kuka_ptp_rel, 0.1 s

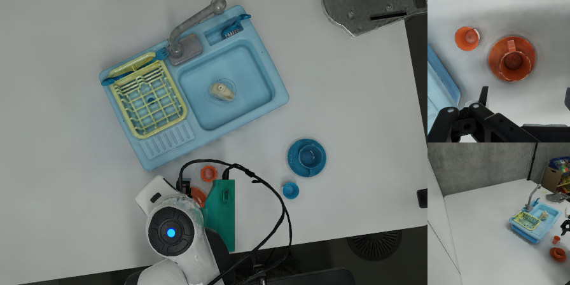R joints -20 10 22 -156 -17 165 -61, 389 38 158, -1 0 -100, -98 18 1, 87. Camera 459 -38 1154, 7 -1 -100, -17 -99 0

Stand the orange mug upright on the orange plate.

END
